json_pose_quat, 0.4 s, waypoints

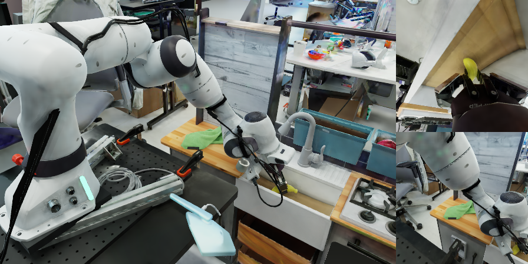R 642 -296 -70, 26 -30 -92, 73 68 -2, 26. Camera -227 -594 722, 66 54 -53, 63 -77 0
{"arm": {"position": [0.642, -0.296, -0.070], "rotation": [0.181, 0.388, 0.900, -0.088], "gripper": 0.026}}

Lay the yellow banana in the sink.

{"arm": {"position": [0.642, -0.302, -0.075], "rotation": [0.182, 0.395, 0.897, -0.079], "gripper": 0.000}}
